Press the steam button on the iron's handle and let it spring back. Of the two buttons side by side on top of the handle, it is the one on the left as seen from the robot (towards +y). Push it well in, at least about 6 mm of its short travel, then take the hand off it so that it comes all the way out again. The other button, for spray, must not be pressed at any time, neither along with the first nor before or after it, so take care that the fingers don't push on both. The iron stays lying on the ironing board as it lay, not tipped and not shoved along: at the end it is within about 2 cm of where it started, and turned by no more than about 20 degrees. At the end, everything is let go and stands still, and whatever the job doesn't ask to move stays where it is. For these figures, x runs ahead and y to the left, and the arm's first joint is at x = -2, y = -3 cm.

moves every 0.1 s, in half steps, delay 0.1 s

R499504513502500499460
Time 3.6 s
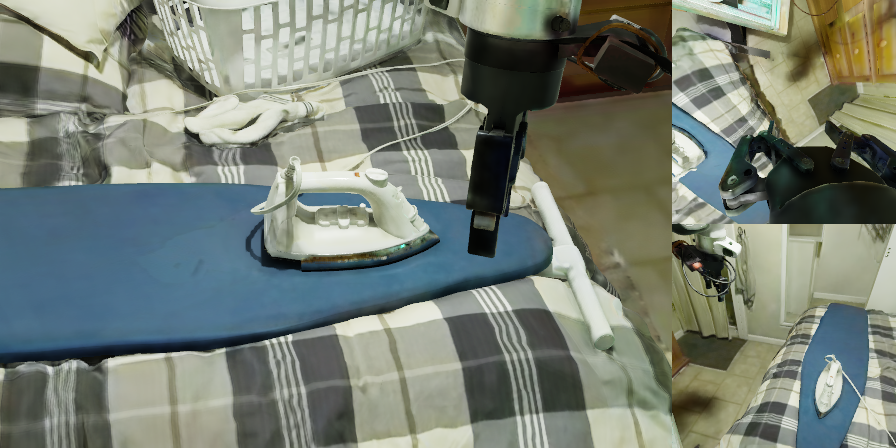C539 R535633403493596473472472408085e659556413

R497506524503498500460
R493514553506496498460
R491520582509494499460
R488526598510492500460
R486526602512490499460
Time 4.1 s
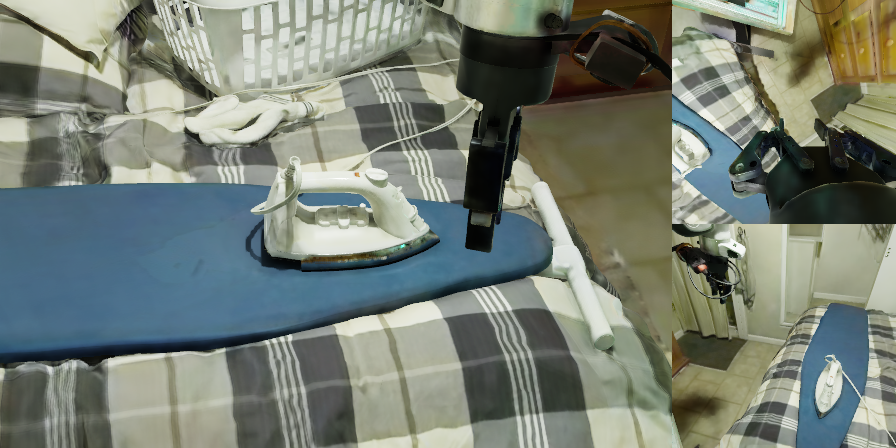C539 R534636411494597476473475407046e657556414

R483526602512490499460
R481526599512490499464
R479524600512490499472
R479524600512488499482
R479524600512488499490
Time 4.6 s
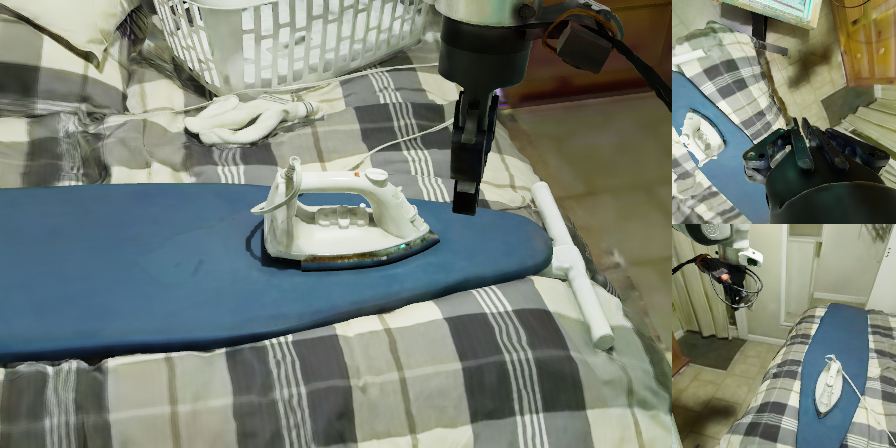C539 R533641428495598481477481405006e652555416

R478526601512490499500
R478526601512490499500
R478528601512490499500
R479528600512488499500
R479530600512488499500
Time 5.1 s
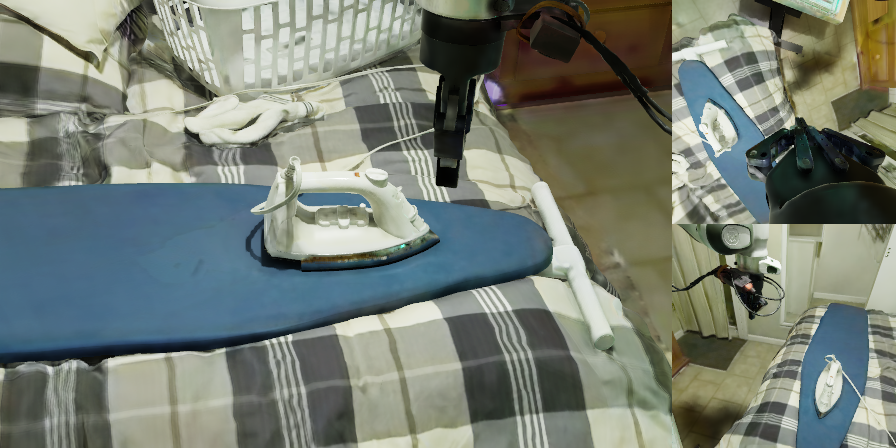C539 R531647445497599488482487403000e645554418

R481530601512488499500
R481530601513490498500
R479532603513490498500
R479532600513490498500
R479534600512488499500
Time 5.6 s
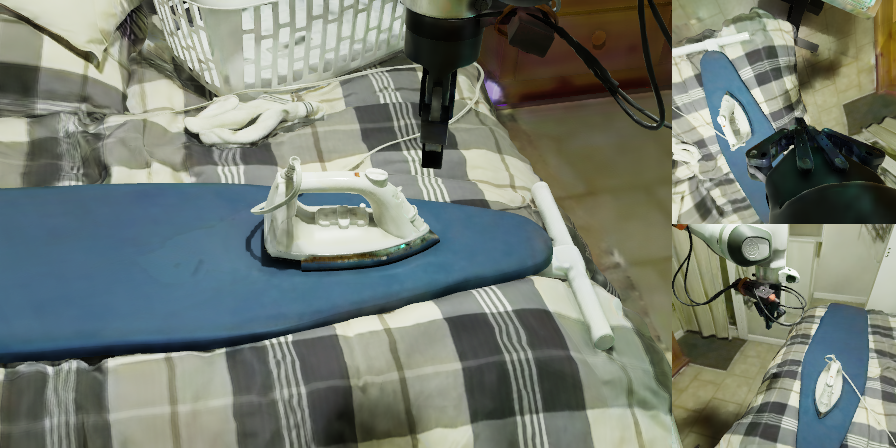C539 R529654462498600494486494401000e637554422

R479536600512488499500
R481538601512488499500
R481540601513490498500
R479540600513490498500
R478542598513490498500
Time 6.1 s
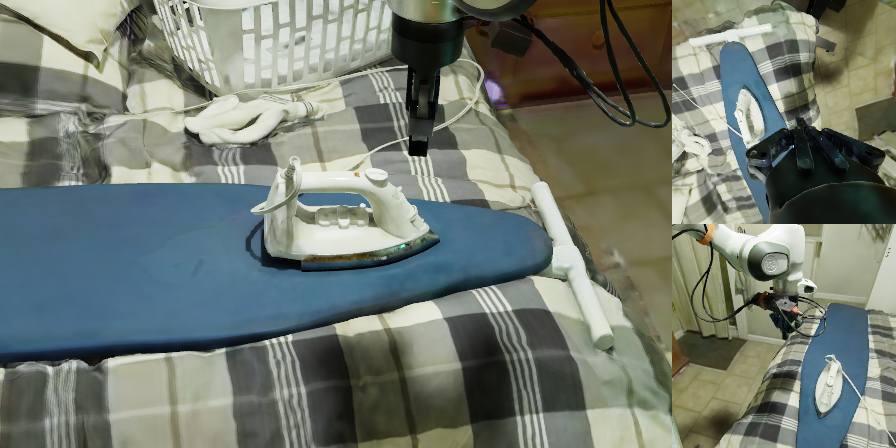C539 R528662479499600501491501400000e629556427

R480544597513488498500
R481546599513488498500
R481546599513488498500
R483548597513490498500
R480548594512490499500
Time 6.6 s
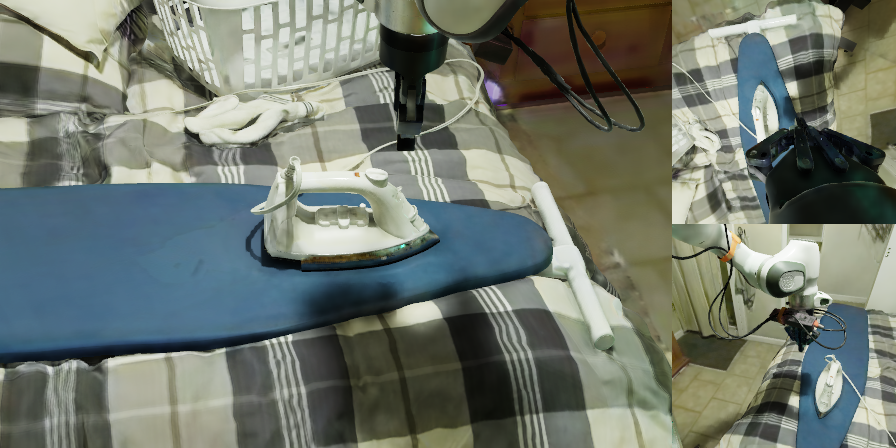C539 R526671495499600508496508400000e620559432

R482546586510490498500
R483536570509490499500
R485530562509492499500
R486524554509492499500
R489520547509492499500
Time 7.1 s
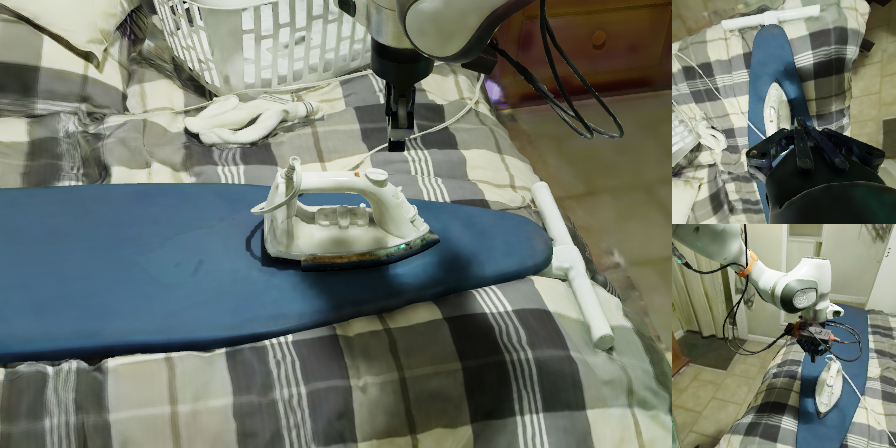C539 R524679507499599513500513401000e612562437

R491516543506494498500
R492512537506494498500
R493506532504494499500
R492506530504494499500
R493506529504496499500
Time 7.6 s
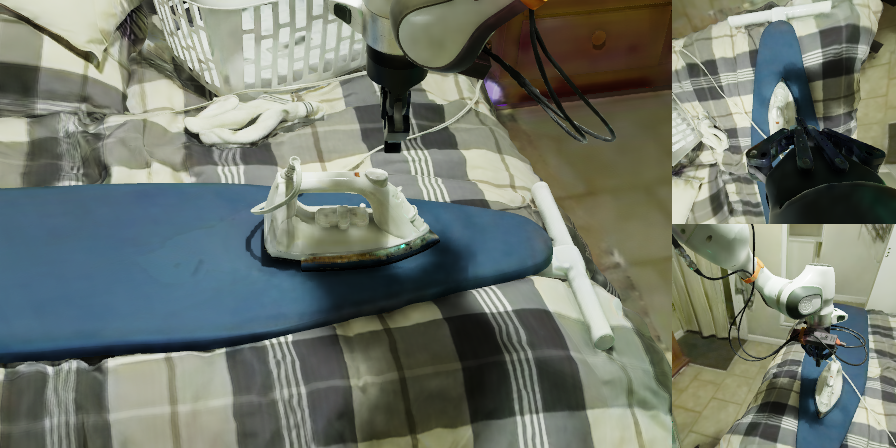C539 R523683512500599515502515401000e609564439

R495508531504496499500
R493510532507496500500
R495508528504496499500
R496504522504496499500
R495498518
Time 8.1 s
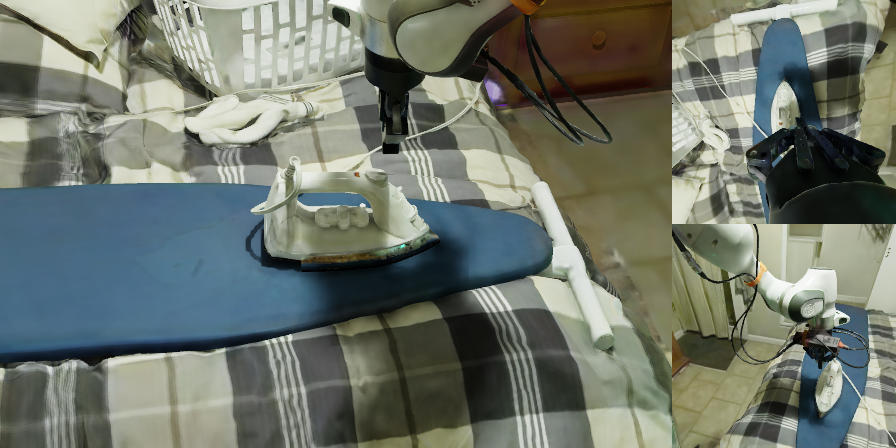C539 R523685514500599516503516401000e607565440

R494496516
R496494515
R496496515
R498498514
R497500510
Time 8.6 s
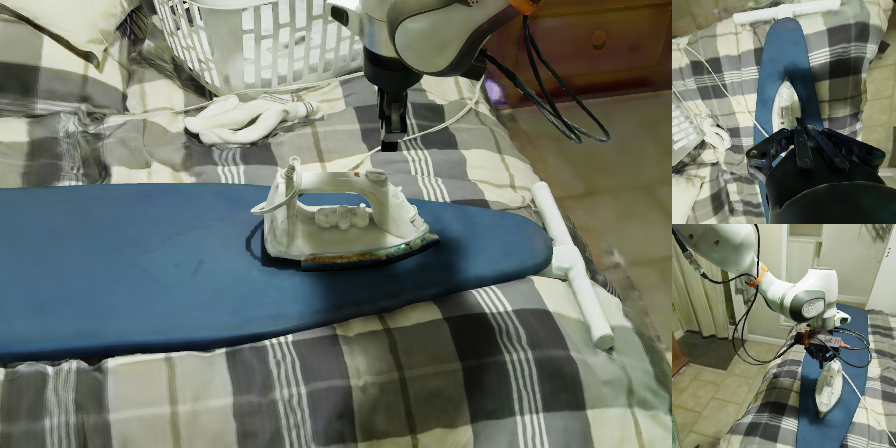C539 R522684515500599517504517401000e607566441

R499500506
hold
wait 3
R501514512
R502528523
R502546530
